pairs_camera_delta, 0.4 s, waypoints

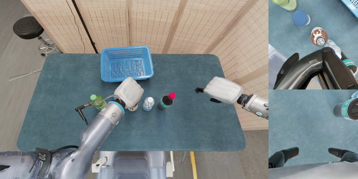R 332 30 519, 0 38 93, -83 -52 21, 57, tips -12 93 120, -25 140 134, -27 83 82, -42 84 70, -57 82 62. L -22 32 484, -1 38 93, 70 -66 28, 56, tips 18 90 124, 34 136 135, 32 80 80, 45 82 66, 61 82 59. Camera 740, 1 -38 -92

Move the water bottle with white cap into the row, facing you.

done
